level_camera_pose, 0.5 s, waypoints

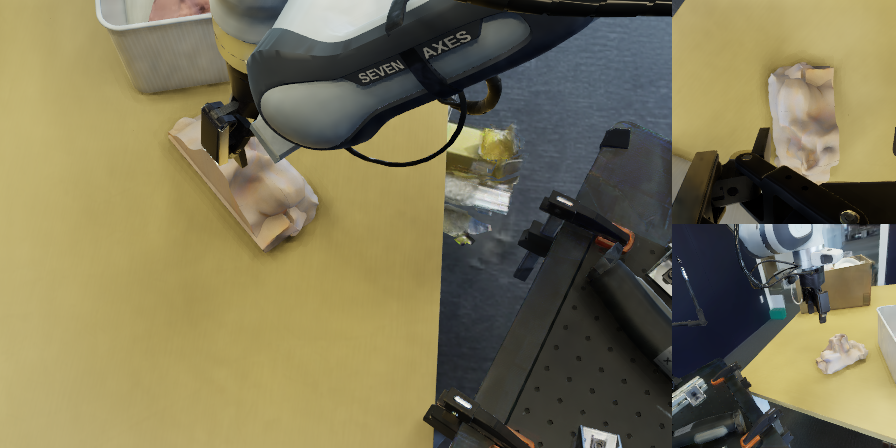R -62 785 451, 1 100 -1, -78 0 -62, 86. Camera 1006, 0 91 41, 100 0 0
R485696363501600499422500438086

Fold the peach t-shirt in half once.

R484696363500600500422500437086
